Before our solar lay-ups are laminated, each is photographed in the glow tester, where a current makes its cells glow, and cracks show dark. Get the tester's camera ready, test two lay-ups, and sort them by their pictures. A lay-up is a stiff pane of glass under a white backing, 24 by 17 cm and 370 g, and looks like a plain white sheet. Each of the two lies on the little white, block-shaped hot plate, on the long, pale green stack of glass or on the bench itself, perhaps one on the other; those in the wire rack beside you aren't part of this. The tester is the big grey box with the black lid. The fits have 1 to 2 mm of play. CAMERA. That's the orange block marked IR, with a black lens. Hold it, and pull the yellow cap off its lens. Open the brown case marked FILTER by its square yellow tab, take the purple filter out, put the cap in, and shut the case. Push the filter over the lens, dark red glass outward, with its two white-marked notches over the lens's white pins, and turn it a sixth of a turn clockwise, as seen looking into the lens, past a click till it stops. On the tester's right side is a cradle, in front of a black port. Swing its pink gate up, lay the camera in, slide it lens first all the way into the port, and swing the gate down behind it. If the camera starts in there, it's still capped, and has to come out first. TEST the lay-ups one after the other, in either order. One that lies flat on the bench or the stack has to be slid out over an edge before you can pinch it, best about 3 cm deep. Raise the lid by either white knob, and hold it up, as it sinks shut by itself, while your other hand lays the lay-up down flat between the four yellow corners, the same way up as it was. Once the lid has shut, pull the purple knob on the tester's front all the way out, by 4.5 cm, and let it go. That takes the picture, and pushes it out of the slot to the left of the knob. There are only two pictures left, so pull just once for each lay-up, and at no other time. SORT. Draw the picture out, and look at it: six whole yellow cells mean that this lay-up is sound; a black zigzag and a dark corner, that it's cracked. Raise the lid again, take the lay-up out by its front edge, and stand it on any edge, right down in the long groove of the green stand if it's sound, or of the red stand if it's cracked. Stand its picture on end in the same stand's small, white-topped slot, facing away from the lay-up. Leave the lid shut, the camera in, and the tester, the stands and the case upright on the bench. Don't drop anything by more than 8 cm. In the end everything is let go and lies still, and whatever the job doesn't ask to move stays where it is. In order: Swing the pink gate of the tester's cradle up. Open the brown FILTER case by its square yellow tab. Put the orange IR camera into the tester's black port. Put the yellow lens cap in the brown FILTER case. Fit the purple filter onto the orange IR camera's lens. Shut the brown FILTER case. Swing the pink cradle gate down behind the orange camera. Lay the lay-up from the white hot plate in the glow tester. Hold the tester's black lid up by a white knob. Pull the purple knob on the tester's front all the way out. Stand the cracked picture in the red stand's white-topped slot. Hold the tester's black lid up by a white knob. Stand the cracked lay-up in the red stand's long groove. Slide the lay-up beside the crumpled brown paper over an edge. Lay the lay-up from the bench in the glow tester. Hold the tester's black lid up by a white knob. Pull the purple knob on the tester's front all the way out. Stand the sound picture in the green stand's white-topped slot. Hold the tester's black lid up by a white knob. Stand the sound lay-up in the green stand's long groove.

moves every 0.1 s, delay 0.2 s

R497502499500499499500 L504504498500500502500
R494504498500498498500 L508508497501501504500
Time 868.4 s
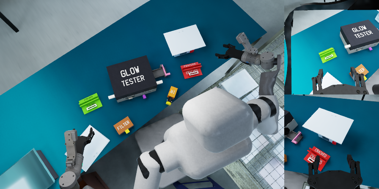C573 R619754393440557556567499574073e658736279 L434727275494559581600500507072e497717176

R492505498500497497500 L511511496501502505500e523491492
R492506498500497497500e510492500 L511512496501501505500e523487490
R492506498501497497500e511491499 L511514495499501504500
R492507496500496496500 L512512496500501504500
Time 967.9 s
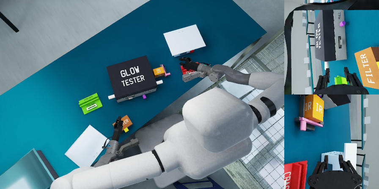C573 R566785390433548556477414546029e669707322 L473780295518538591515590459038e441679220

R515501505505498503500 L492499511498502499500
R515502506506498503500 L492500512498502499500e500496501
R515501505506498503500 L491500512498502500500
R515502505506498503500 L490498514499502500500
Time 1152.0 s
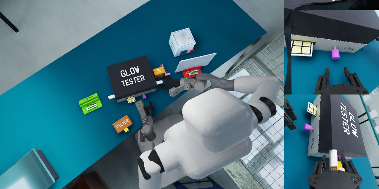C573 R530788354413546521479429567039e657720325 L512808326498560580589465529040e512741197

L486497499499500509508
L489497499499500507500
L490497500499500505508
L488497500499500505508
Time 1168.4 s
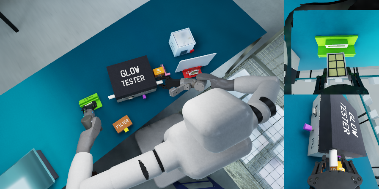C573 R530788354413546521479429567039e657720325 L422791319475579556411504455049e445697212

L496501501
L498502499
L499504499
L499505500
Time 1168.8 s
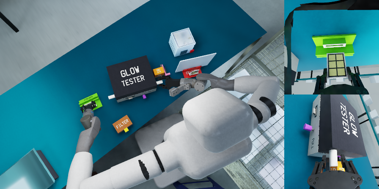C573 R530788354413546521479429567039e657720325 L420791320474579556410502456049e445697213

L500505500
L500504500
L499504499
L499504499
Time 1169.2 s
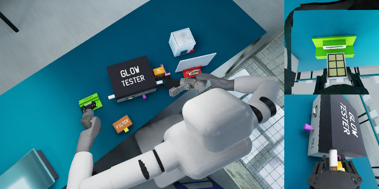C573 R530788354413546521479429567039e657720325 L420792320474579556410502456049e445698213

L499504500
L500505500
L500505499
L499504499
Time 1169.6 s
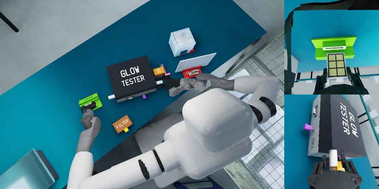C573 R530788354413546521479429567039e657720325 L420793320474579556410502456049e445699213

L499503499
L500502500
hold
hold
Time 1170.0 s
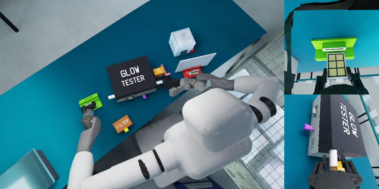C573 R530788354413546521479429567039e657720325 L420794320474579556410502456049e445700213

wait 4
L500501500
L501502499
L502502499
L502503499
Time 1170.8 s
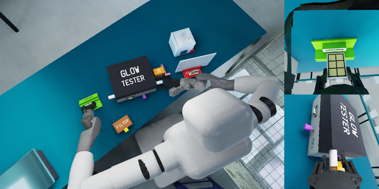C573 R530788354413546521479429567039e657720325 L420795320474579556410502456049e445700214

L502503500
L501504500
L500504499
L501503499
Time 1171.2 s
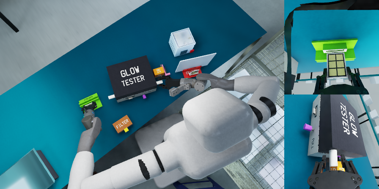C573 R530788354413546521479429567039e657720325 L420795320474579556410502456049e445701214

L501503500
L501503500
L501503499
L501502499
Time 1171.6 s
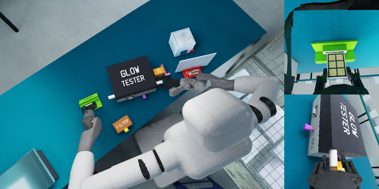C573 R530788354413546521479429567039e657720325 L420796320474579556410502456049e445701214

L501503500
L501503500
L501503499
L501504499
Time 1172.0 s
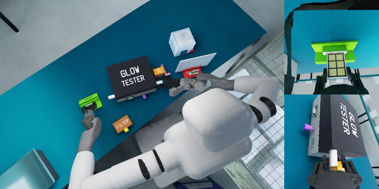C573 R530788354413546521479429567039e657720325 L420797320474578556410501456049e446702214

L502504499
L502505498
L502506498
L501506498
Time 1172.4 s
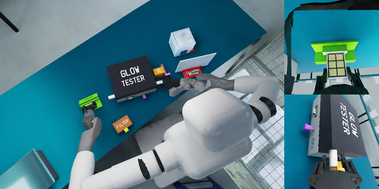C573 R530788354413546521479429567039e657720325 L420797320474578556410502456049e446702214

L501506498
L501506498
L502505498
L502505498
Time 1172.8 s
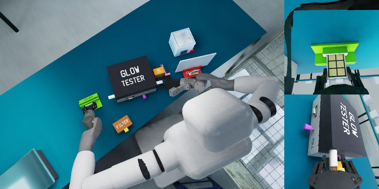C573 R530788354413546521479429567039e657720325 L420799320474578556410502456049e446703214

L502505498
L502506498
L502506498
L502506498
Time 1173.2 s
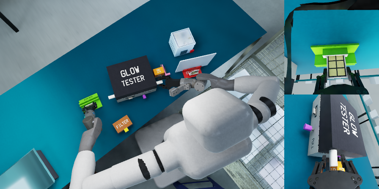C573 R530788354413546521479429567039e657720325 L420800320474578556410502456049e446704215

L502505498
L502504498
L502503498
L502503498
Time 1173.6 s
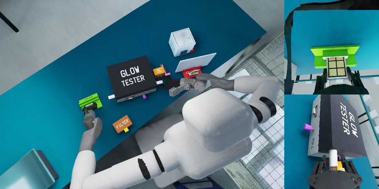C573 R530788354413546521479429567039e657720325 L420801320474578556410502456049e446705215

L502502498
L501502498
hold
hold
hold
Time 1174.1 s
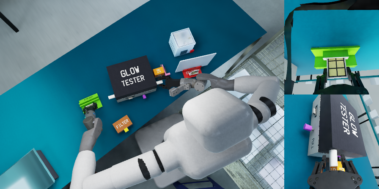C573 R530788354413546521479429567039e657720325 L420801320474578556410502456049e446705215

R500500500500500500483 L500501500500500500514
R500500500500500500483 L500501500500500500514
R500500500500500500489 L500500500500500501510
L499497501
L499497502
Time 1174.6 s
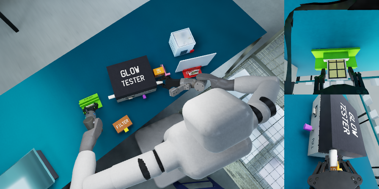C573 R530788354413546521479429567024e657720325 L421802319474579556410502456061e446705215

L499498502
L499498501
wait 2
L502495498
L504491494
L505489492501500499500
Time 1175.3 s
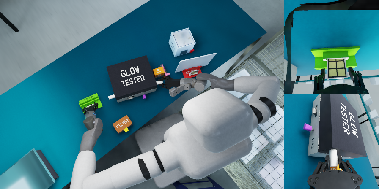C573 R530788354413546521479429567023e657720325 L421801319473578556410501456062e446704214

L506489491
L505490492
R500494501 L507494495501500498500
R499488501 L509497497502499497500
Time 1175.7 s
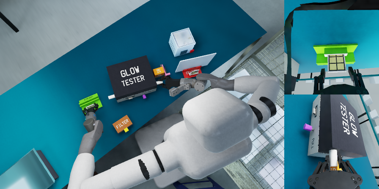C573 R530788354413546521479429567023e657720325 L422797316474578557410502456062e445699212

R499484502 L511499497503499496500
R499483503 L511499497503499496500
R499482504 L510499496502499497500
R499482505 L511500497502499497500
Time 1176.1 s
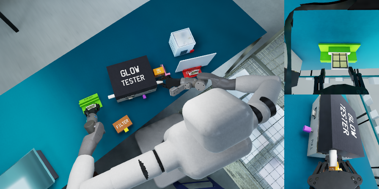C573 R530785354414546520478430568023e658719325 L425795316476577559411507455062e445696211

R499482505 L511500497502499496500
R499487505 L508501497502500497500
R498487506 L508501497502499498494
R498485507 L510501496502499497494
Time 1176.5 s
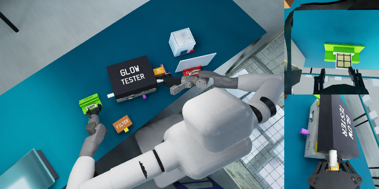C573 R530779354414546520478430568023e660716326 L429794315478576562413513453062e445694210

R498482508 L513501496502499496500
R498482508 L511501497503499496500
R499482508 L512501497503499496500
R499482508 L512501496503499496500
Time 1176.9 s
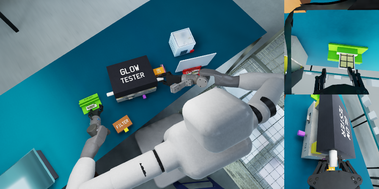C573 R529774355413546520478430568023e661714327 L433794315481574565414519453056e445692210

R499483508 L513501496503499495500
R499488506 L509502496501499497500
R498489507 L508501497501499497500
R498487508 L510500498502499497500
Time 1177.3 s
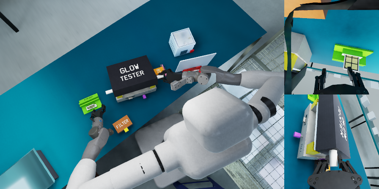C573 R529769357413546520478430568023e661712327 L436793314483572568416526452056e445691209

R498484510 L511500497503499496500
R498484510e500500500 L512501496503499496500
R498485510e500501500 L512501496503499496500
R497485508 L513501497503499496500
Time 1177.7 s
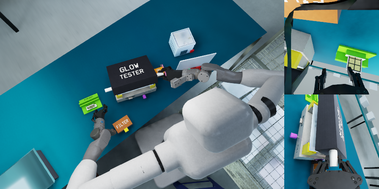C573 R528764359413546520478430568023e662711328 L440793314485569570418531452056e445690209

R497485507 L512501497502498496500
R497488506 L509501497501499497500
R497489507 L509501497502500497494
R497489509 L509500497503499496494
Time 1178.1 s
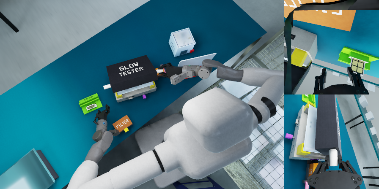C573 R528759362414546520478430568023e661711329 L444792313487567573421537451056e445690209

R496486512 L511501497503498496500
R496486512 L512501497503499496500
R496486511 L513501497503499496500
R496486511 L512501497502499496500
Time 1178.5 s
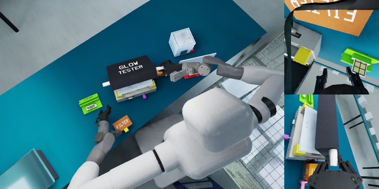C573 R527755365414546520478429567023e661710330 L447792313489564576424543452051e445690209

R496486511 L513501498502499495500
R497490509 L509501498502499497500
R499494505 L511500498503498496500
R499498501 L515500499504498494500
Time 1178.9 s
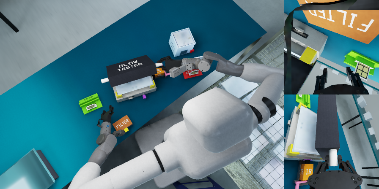C573 R525750368414546520478429567023e660710331 L451791312490562578427549452051e445691208

L518500499505498493500
L517500499505498494500
L514501498504498495500
L514501499504498494493
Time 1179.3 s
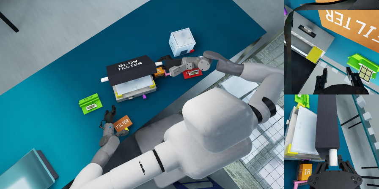C573 R525750369413546521479429567023e659710332 L456790313492557582432557454051e446693208

L515501501505498493493
L516501501505498493495
L515501501505497494500
L510501500503498496500
